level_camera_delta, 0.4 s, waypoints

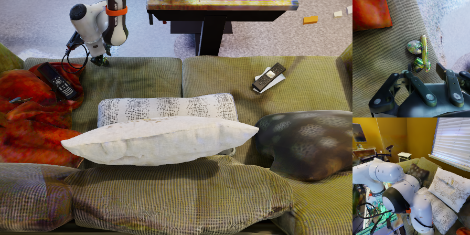R -348 951 803, 2 98 18, 41 -18 90, 59. Camera 982, 0 89 45, 100 0 0

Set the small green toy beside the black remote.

R491518498497499503501
